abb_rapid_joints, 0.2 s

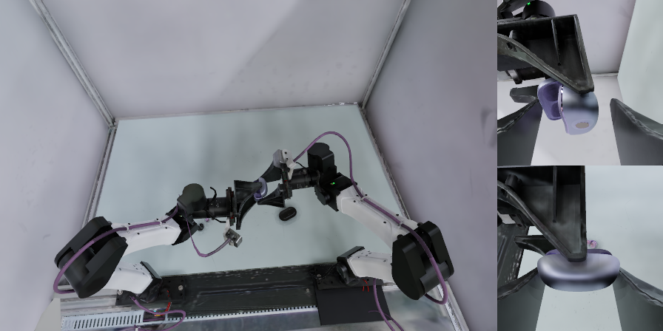R joints 24 68 41 7 -65 -17, 213 -47 225, -1 99 -14, 100 1 -2, 64. L joints -46 80 27 50 44 93, 205 -39 225, 0 -100 -2, 2 2 -100, 67. Camera -186 2 956, 56 -3 -83, -7 -100 -2
T_ROB_R: MoveAbsJ [24.5,67.8,40.6,6.8,-65.1,-17.2], vmax, fine, tool0;
T_ROB_R: g_MoveTo 64.2;
T_ROB_L: MoveAbsJ [-46.0,79.6,27.4,49.9,43.9,92.6], vmax, fine, tool0;
T_ROB_L: g_MoveTo 67.3;

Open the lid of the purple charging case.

T_ROB_R: MoveAbsJ [24.3,67.8,40.6,7.5,-65.5,-17.3], vmax, fine, tool0;
T_ROB_R: g_MoveTo 23.0;
T_ROB_L: MoveAbsJ [-46.8,80.3,28.1,48.9,42.9,91.9], vmax, fine, tool0;
T_ROB_L: g_MoveTo 66.2;
